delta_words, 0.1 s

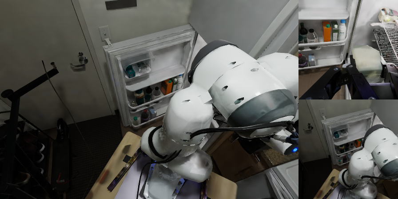R 456 698 484, -14 46 88, 96 -13 23, 38. Camera 950, 0 80 60, 100 0 0

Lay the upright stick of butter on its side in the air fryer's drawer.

R right 98 down 5 near 28 tipnear 5 tipleft 1
